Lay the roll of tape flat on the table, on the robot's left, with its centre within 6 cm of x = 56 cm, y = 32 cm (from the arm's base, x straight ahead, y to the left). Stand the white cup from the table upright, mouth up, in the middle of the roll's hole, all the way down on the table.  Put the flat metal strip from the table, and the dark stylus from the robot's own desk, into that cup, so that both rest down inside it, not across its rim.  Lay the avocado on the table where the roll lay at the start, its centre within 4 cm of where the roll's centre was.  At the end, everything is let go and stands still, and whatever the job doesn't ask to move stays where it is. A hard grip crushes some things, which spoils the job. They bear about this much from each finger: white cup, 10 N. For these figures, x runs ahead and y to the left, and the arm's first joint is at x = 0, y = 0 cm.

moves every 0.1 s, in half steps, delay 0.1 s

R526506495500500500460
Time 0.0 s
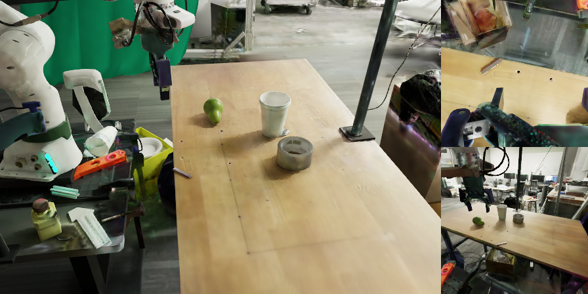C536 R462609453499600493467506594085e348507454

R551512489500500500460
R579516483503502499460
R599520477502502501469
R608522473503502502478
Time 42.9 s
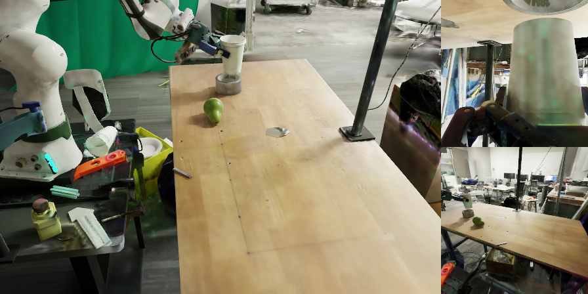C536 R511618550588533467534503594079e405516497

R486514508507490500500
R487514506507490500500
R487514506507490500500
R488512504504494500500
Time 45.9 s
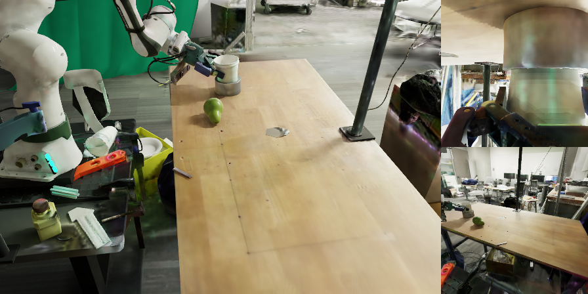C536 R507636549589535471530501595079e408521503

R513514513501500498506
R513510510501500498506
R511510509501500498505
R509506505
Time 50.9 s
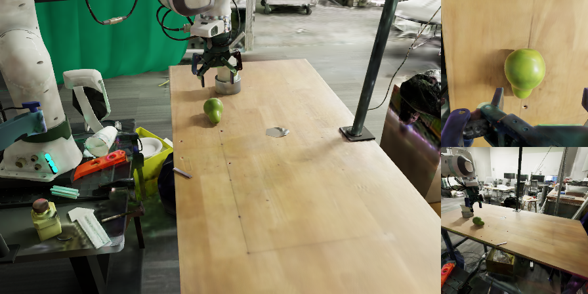C536 R496629505502600496597499523085e400504467

R474494500509500505500
R472492504508498502500
R474492505508498502500
R475492503508498502500
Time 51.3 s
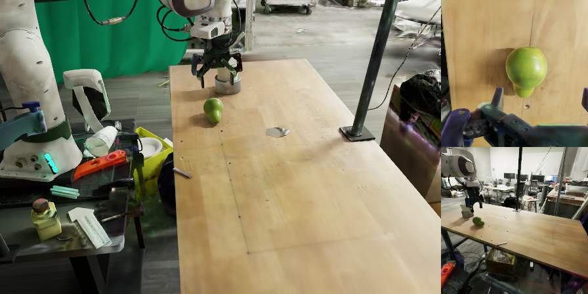C536 R496630504501600497598500522085e400504467

R479492504506498501500
R485494502
R492496502
hold
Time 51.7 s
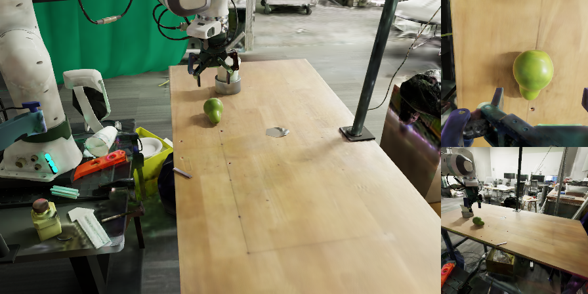C536 R492628505500600500597500522085e397503465

hold
R503504502
R503504502
R504504500
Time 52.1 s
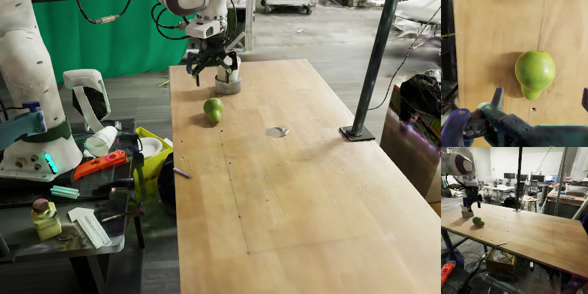C536 R492628505500600500597500523085e397503465

R504504500
R504504500
R504504500
R504504500
R503504502
R503502502
hold
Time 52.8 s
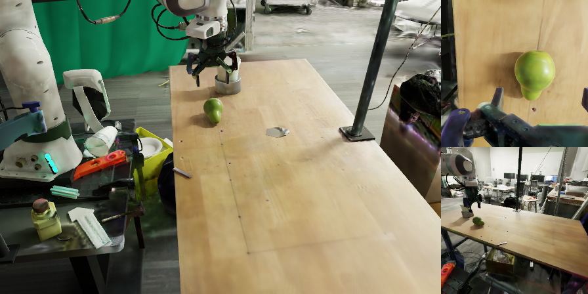C536 R492629505500600500597500523085e397503465

hold
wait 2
R503522502500502500500
R501546506500504500500
R500570504499506502500
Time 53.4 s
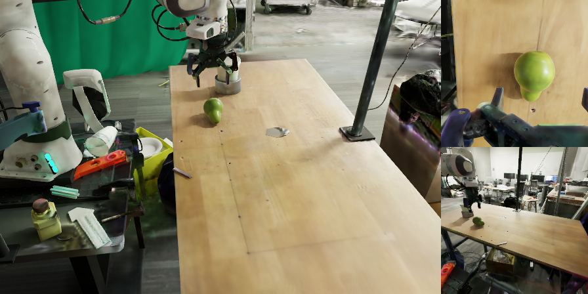C536 R493630505501600500597499523085e398504466

R497586505499508502500
R493592503499506502500
R493590503
R493572503
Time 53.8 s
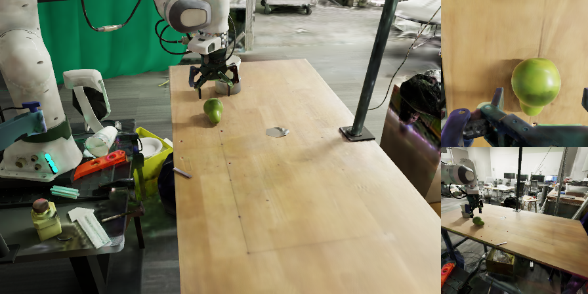C536 R493641505500600500598500521085e404506470

R493554503
R492530505
R492514505
R492502505502502501460
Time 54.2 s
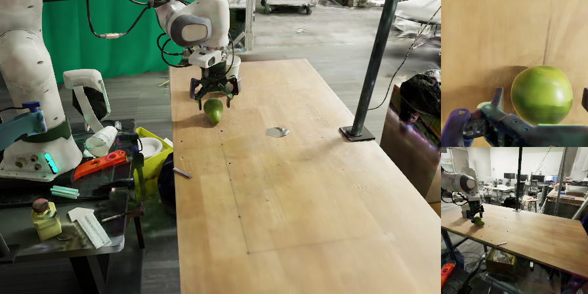C536 R493650505500600499598500520085e410508473

R492498505503502499460
R492498505502502501460
R491498504502502501460
R492498502502502501460
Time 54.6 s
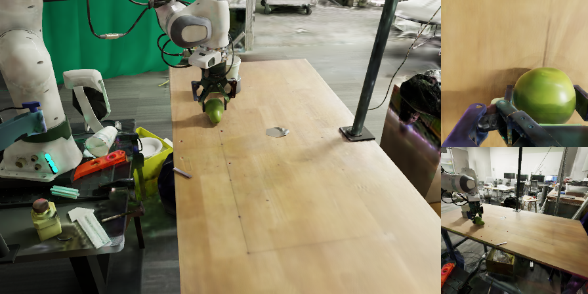C536 R493650505500600500598500520061e410509473

R490500501502502501460
R491486499500500500460
R492470498500500500460
R493446496
